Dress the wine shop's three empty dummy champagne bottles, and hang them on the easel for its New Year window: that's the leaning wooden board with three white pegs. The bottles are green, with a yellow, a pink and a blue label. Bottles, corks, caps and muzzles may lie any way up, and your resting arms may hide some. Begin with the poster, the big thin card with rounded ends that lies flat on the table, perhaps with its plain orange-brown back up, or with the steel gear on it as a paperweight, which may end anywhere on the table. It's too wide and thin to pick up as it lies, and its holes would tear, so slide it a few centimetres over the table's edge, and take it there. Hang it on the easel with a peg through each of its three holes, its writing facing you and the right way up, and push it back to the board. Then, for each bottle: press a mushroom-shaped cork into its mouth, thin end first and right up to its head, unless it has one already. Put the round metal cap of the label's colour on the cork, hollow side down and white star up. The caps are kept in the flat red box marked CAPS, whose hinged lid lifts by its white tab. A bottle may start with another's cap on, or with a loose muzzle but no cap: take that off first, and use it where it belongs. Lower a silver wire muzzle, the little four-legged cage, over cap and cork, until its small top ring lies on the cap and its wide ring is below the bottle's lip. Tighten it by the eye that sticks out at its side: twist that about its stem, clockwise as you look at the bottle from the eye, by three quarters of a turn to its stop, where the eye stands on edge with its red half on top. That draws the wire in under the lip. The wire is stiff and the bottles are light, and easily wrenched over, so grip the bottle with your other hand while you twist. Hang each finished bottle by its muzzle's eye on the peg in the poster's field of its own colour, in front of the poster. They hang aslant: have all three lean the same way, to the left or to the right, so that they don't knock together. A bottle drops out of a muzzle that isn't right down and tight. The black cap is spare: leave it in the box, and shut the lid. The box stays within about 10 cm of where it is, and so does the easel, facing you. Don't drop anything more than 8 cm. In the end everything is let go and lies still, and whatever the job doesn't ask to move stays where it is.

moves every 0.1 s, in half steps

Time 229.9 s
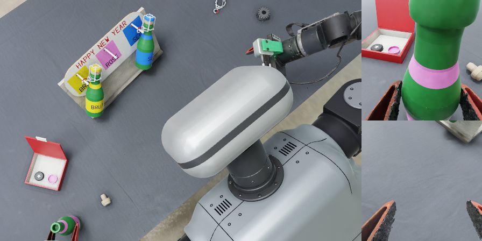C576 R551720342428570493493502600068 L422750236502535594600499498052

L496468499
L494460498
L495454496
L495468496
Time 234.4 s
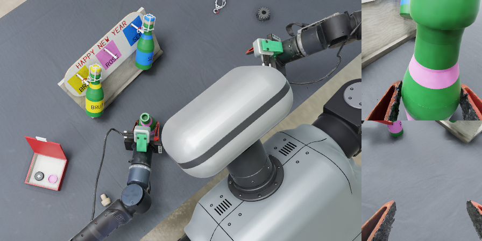C576 R551720342428570493493502600068 L477751310509535593600499490054

L504502501500500500528
L503502500500500500522
hold
hold
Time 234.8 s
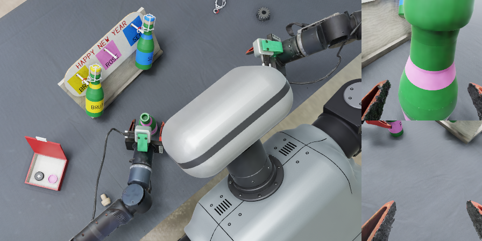C576 R551720342428570493493502600068 L478751310510535593600499490078

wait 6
L499494492
L498488483
L498478467
L495472455
L492474447505508507467
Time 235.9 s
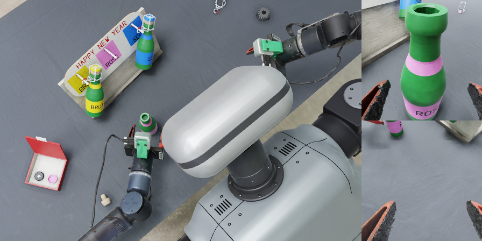C576 R551720342428570493493502600068 L478746304511534594599500489071

L487478443510514513467
L482490436515528525480
L483496432519538534500
L474508427513540541500
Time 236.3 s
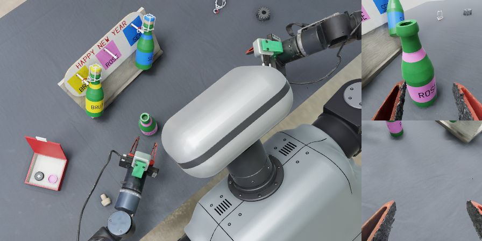C576 R551720342428570493493502600068 L477743292527524593592521468045

L474510427509544546500
L474508427505546548500
L470510429503546554500
L470510432499544556500
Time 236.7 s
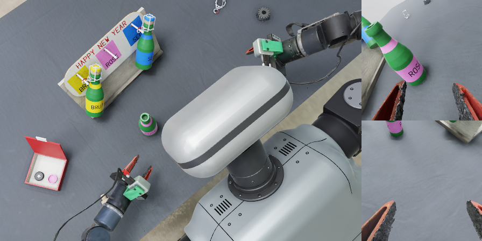C576 R551720342428570493493502600068 L476744279546531583569546444045

L469508434497544557500
L475504446497536552500
L478502457497528544500
L485502462500526541500
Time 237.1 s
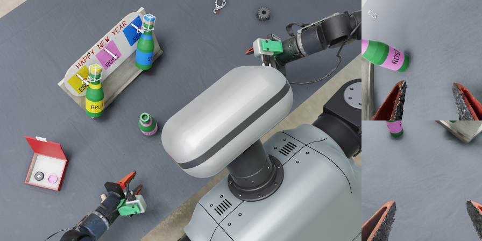C576 R551720342428570493493502600068 L471747268552552568531563429045

L486502463498524540500
L485504462497524544500
L485506462498524547500
L483508463496524549500
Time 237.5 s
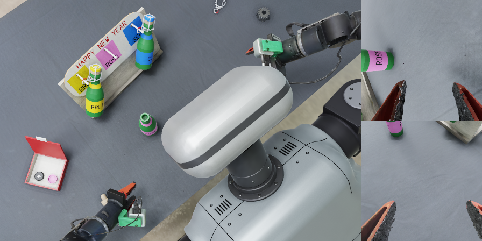C576 R551720342428570493493502600068 L468749260544569558496566425045

L481508464496524553500
L481508466497522554500
L481508469500522554500
L481510469498520553500
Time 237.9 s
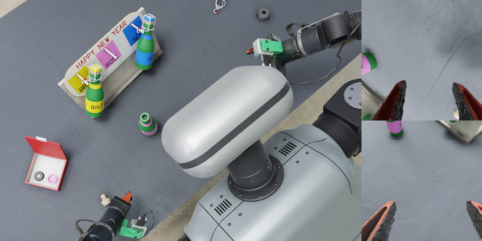C576 R551720342428570493493502600068 L461752253518585550455553428045

L481510472498518553500
L481510479500518554500
L481512485501516552500
L481512492501514552500
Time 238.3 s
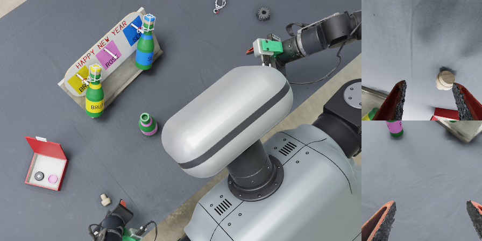C576 R551720342428570493493502600068 L453754249486586550430527434045

L479510494500512554500
L485508496501508547500
L490508497500504541500
L498506496498500522500
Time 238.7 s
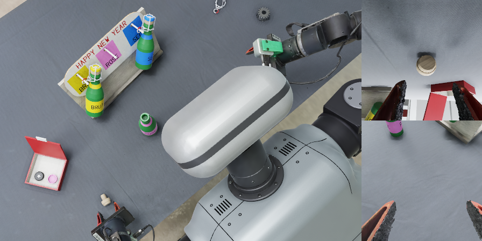C576 R551720342428570493493502600068 L448754248461577551421501438045

L508506499
L506502502
hold
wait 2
L494512508500504500500
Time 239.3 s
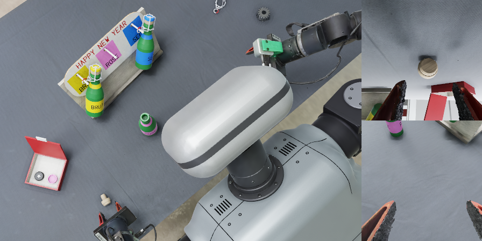C576 R551720342428570493493502600068 L449755248460577550422500438045

L487528516
L482530519500504500500
L485528521
L488522518
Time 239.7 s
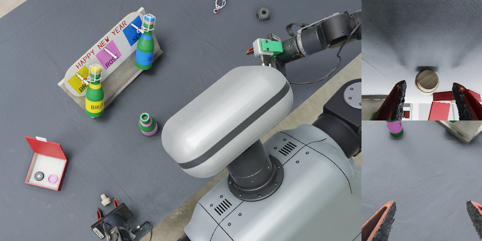C576 R551720342428570493493502600068 L446761251461577551420499440045

L490520518
L496514515
L496512512
L498506506
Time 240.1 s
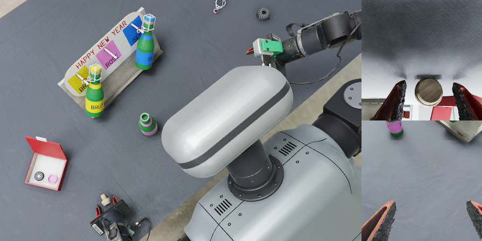C576 R551720342428570493493502600068 L445763253461577551420499440045

L499502504
hold
hold
L500500503500500500460
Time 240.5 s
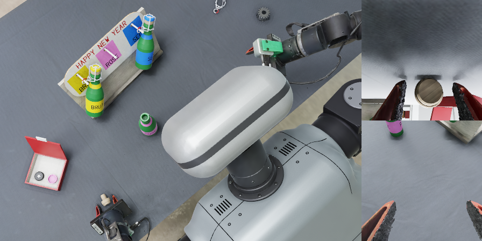C576 R551720342428570493493502600068 L445763253461577551420500440038

L500500503500500500460
L502500501500500500471
L500500500500500500475
L500502500500500500475
L498502499500500500475
L500494500
L500488500
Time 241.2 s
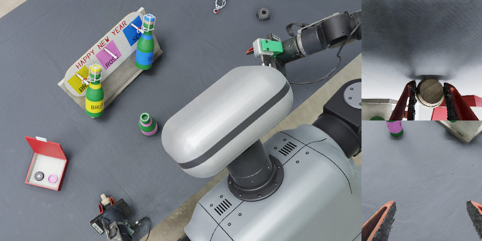C576 R551720342428570493493502600068 L445763253461577551420500440026

L500478500
L498470499
L497462497
L497456497
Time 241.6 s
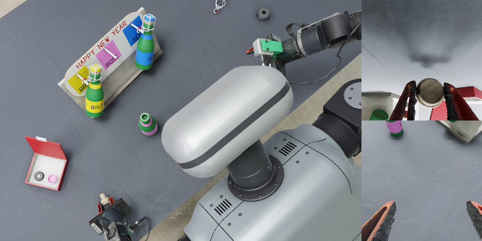C576 R551720342428570493493502600068 L445759253462577551420501440026

L497470500
L497488500
hold
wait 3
L506492518498496483490
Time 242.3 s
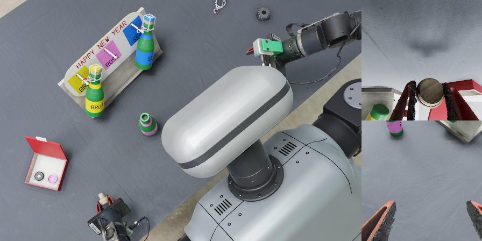C576 R551720342428570493493502600068 L446756253463578550421502439026

L512488539495492465490
L512474564497488459490
L510470573497486456490
L516466582494486454490
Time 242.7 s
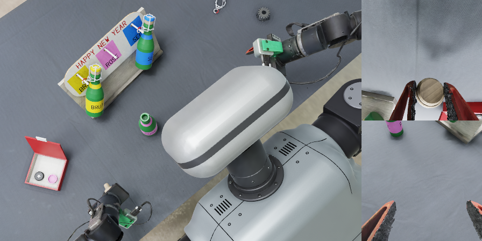C576 R551720342428570493493502600068 L450753262486590541431521431026

L511464581489482453490
L515456587487478453490
L516454585482476452490
L520452586481476454490
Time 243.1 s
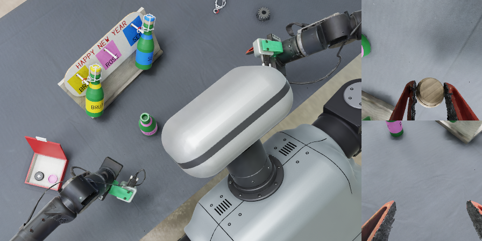C576 R551720342428570493493502600068 L454747273512595529451531418026

L518452582480474455490
L521450579478474454490
L522450577475472454490
L522452577475472454490
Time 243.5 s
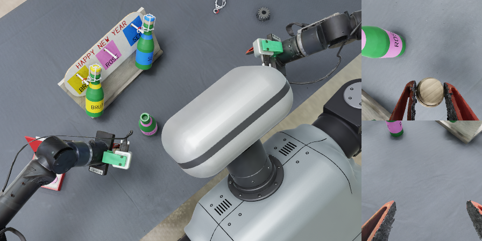C576 R551720342428570493493502600068 L459737288543589515483525405026

L525452574475472454490
L523452573475472454490
L523452570475472451490
L519458565478474457490
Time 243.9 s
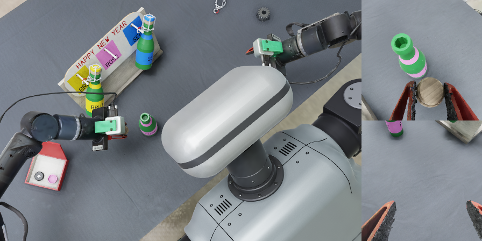C576 R551720342428570493493502600068 L464728300568572511508507401026

L517464558480478461490
L512480536489488478490
L505496517497496495490
L501500506
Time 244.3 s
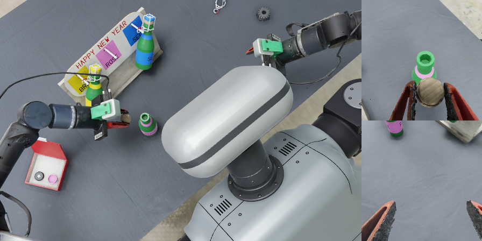C576 R551720342428570493493502600068 L466724306577563512516500401026

hold
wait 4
L517498504
L536498506
L552496506
